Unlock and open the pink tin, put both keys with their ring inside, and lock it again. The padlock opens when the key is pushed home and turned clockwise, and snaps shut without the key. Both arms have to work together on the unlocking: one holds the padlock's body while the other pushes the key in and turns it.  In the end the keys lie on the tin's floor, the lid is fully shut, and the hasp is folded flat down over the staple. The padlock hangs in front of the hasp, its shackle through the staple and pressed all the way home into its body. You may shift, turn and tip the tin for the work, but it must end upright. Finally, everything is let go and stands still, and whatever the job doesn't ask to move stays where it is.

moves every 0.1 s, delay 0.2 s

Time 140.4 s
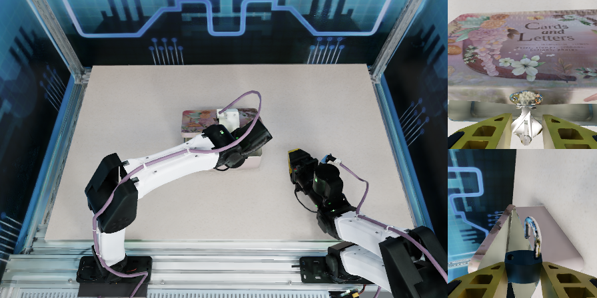C560 R545711363466533588513594470023 L500701370488572568599508509023

L505507494526497497490
L506508496525497496490
L507512498525498496490
L508514500523498497490
L509510502518498497490
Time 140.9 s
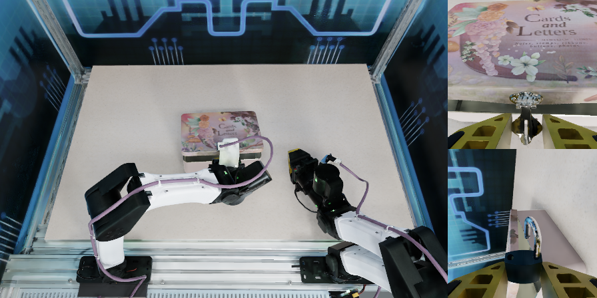C560 R545711363466533588513594470023 L499713363487555583599506512023

L509510504516499498490
L508507505514499499490
L508508504513499500490
L508505504511500501490
L507503504510500501490
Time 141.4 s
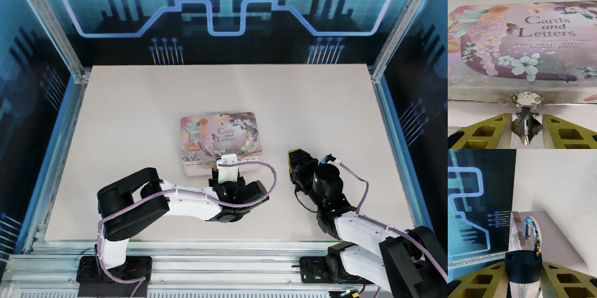C560 R545711363466533588513594470023 L499721362486542590599503514023

L507501504509500501490
L507502503508500501490
L506503503507500502490
L505503502506500502490
L505505502506500502490
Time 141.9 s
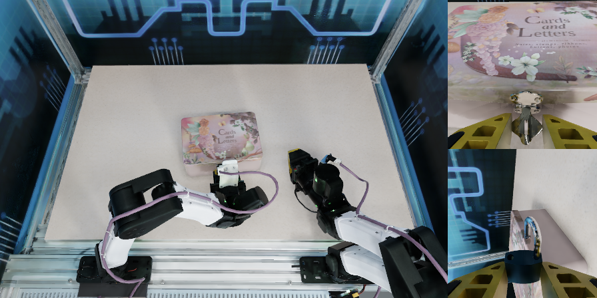C560 R545711363466533588513594470023 L500724363486535593599502514023

L505506502504501502490
L504506501503501502490
L504506501
L504506501
L504506501
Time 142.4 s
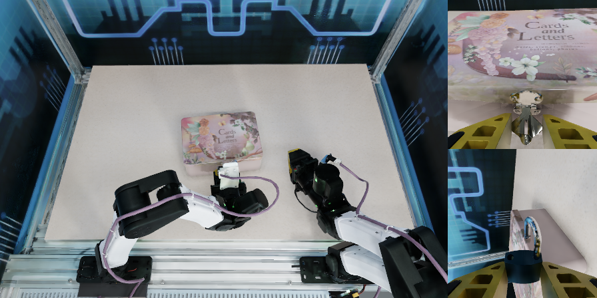C560 R545711363466533588513594470023 L500724363485530594599502515023

L504506500
L504505500
L504505500
L504505500
L504505499
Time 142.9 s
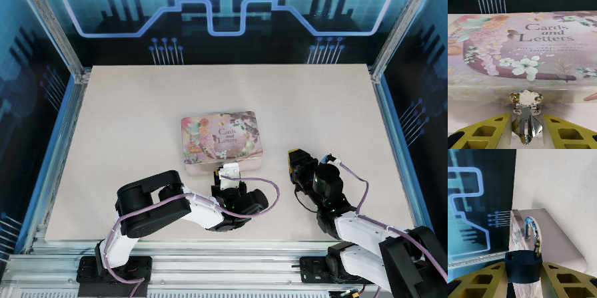C560 R545711363466533588513594470023 L500724363485527595599502515023

L504505499497502500490
L504505499497502500490
L504505499497502500514
L504505499497502500510
L504504499497501500508
L503494501
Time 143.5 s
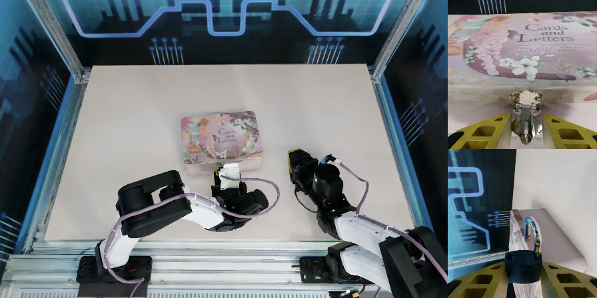C560 R545711363466533588513594470023 L500727363486530594599505513033

L504486503504498495500
L503485503505498495500
L502487502504498495500
L501487502504498495500
L501487503504498495500
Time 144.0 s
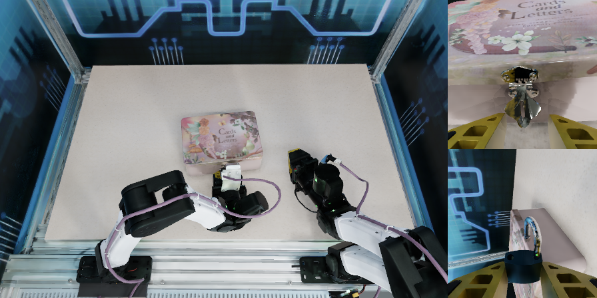C560 R545711363466533588513594470023 L500729362486533593599508512032

L501488503504498496500
L501489502503498496500
L501492502502499497500
L500495501
hold
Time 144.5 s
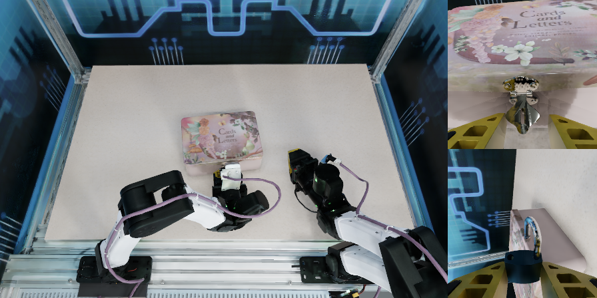C560 R545711363466533588513594470023 L501726363486530594599504514032

hold
L499502500
L499502500
L499502500
L499502500
L499502500
L499502500
L499502500
L499502500
L499502500
L499502499
L499502499
L499502499
L499502500
L499502500
L499502499
L499502499
L499496494498500501500
L498490489497500500500
L498484484496500500500
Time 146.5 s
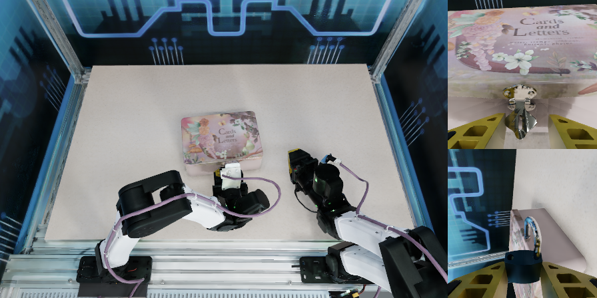C560 R545711363466533588513594470023 L501725363486530594599503514032

L501479482495500499500
L502485487496500499500
L502492493497500499500
L500499496
L501500497
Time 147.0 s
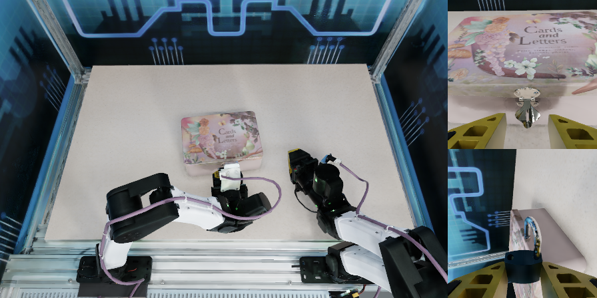C560 R545711363466533588513594470023 L500719359486533593599502514032

L502499498
L503499498
L503498498
L504497499
L504497500
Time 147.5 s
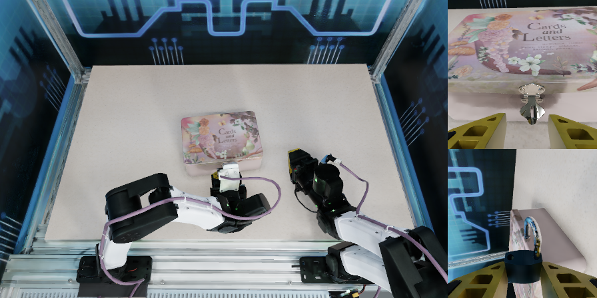C560 R545711363466533588513594470023 L500720358485534593599504514032

L503497500
L501498500
hold
hold
hold
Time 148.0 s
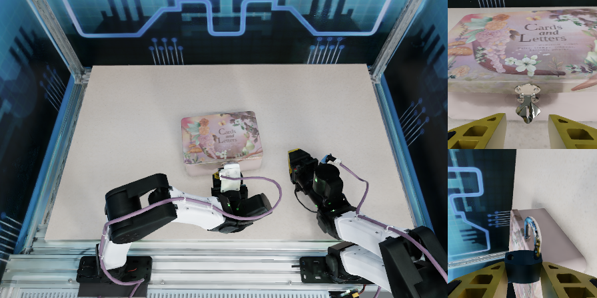C560 R545711363466533588513594470023 L501719358486535593599502514032

hold
L500500500500500501468
L500500500500500501468
L500500500500500501487
hold
hold
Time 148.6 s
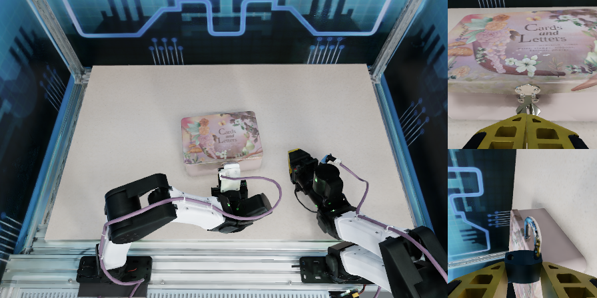C560 R545711363466533588513594470023 L501719358486535593599503514000

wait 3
L499507503504500501500
L499513506507500501500
L498514505507500502500
L495519506506500504500
L493520507506499504500
L493517507505499504500
